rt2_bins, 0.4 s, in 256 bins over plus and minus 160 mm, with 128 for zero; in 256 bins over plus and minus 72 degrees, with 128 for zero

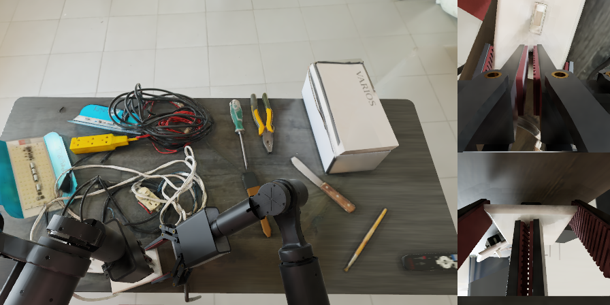R 256 -96 20, -23 71 -66, -95 -32 -1, 69. L 253 -86 41, 0 0 -100, 86 52 0, 5. Camera 174 -272 764, 45 0 -89, 1 -100 0

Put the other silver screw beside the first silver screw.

0 128 128 128 128 128 128 172 129 128 129 128 128 209 255
